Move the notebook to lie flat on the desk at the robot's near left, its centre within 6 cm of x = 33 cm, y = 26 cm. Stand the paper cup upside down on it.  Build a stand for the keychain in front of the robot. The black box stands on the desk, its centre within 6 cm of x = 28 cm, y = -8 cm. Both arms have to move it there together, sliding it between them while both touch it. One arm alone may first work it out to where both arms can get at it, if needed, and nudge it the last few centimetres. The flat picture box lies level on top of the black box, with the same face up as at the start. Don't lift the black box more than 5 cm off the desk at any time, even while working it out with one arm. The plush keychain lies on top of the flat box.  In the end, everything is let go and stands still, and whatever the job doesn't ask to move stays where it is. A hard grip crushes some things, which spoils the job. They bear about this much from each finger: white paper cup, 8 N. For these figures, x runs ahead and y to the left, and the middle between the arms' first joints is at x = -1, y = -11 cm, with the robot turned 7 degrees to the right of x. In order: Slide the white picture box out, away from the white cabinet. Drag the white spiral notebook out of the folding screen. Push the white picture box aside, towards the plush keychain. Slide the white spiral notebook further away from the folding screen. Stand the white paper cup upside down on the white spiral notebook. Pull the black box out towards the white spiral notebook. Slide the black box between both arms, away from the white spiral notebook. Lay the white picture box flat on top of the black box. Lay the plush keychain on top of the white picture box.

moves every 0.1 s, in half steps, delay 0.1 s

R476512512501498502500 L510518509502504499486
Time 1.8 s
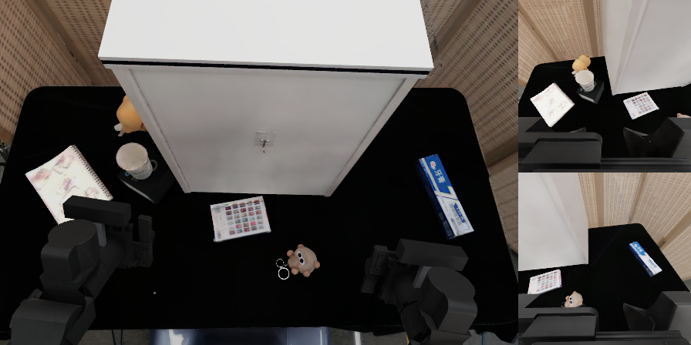C568 R567668268510566575599500488074 L443667284511565575599500485073

R452524527 L521538516507510498486
R433536536501498504500 L527554522507512496495
R428552539499498510500 L532570519507518496493
R432564538496500514500 L537564524512522495485
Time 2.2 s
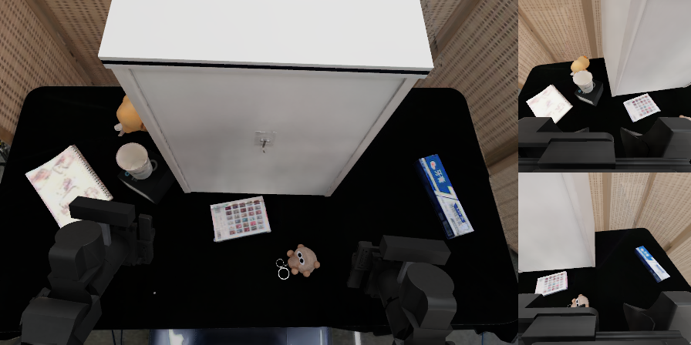C568 R557669273505563578600501493074 L444673286514563577599499483051

R437560537498502514500 L541556527516524494495
R431554542500500516500 L540550529519526492494
R429552544502498517500 L542548529520528493486
R431552544502496517500 L540548529520528493500
